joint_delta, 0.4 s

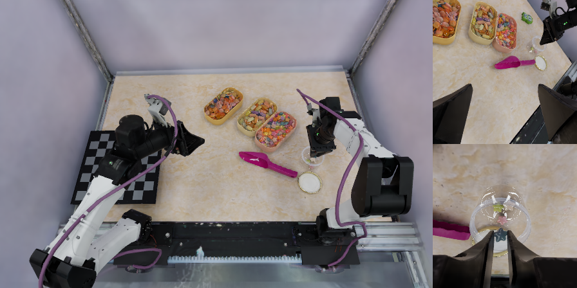R joints -1 86 59 -48 0 -4, 278 -306 80, 25 1 -97, 7 -100 1, 17. L joints -21 48 47 -18 27 -20, 240 125 273, 63 -72 -29, -57 -68 47, 86. Camera -171 20 953, 49 3 -87, 1 -100 -4

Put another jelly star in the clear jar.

R501536452581502503493
